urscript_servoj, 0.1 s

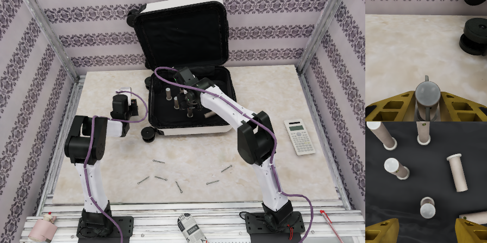R joints 34 126 115 -50 12 20, 459 -21 133, 49 10 -86, 20 -98 0, 51. L joints -4 119 59 33 -7 -4, 534 259 56, 89 3 -46, 2 -100 -1, 20. Camera -174 -15 977, 54 3 -84, -2 -100 -4
servoj([0.5987, 2.1984, 2.0035, -0.8744, 0.2033, 0.3514]) # right
rq_move(116) # right
servoj([-0.0733, 2.0852, 1.0326, 0.5796, -0.1287, -0.0738]) # left
rq_move(201) # left

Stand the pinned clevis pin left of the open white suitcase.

rq_move(115) # right
servoj([-0.0677, 2.0929, 1.0102, 0.5962, -0.1261, -0.0810]) # left
rq_move(255) # left
